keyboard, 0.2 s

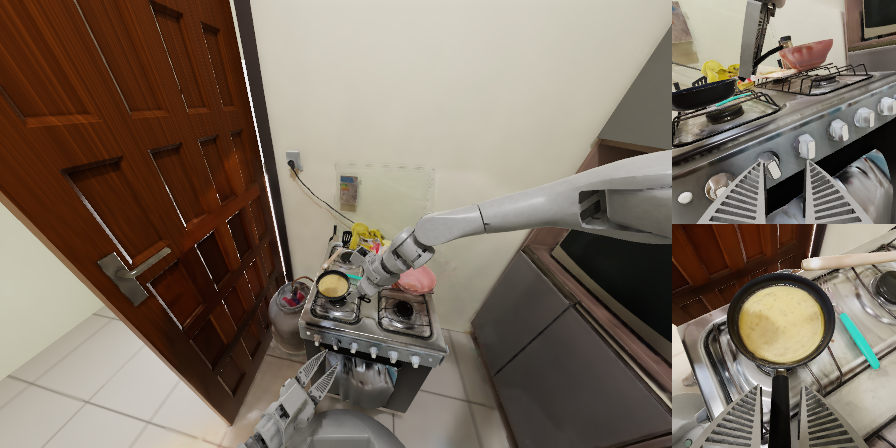R 67 588 457, -33 90 30, 67 0 74, 38. L -17 689 288, 60 22 77, 75 21 -63, 38. Base. Camera 665, 0 53 85, 100 0 0

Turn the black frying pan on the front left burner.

R> a2 f6 w2 z2 L> z2
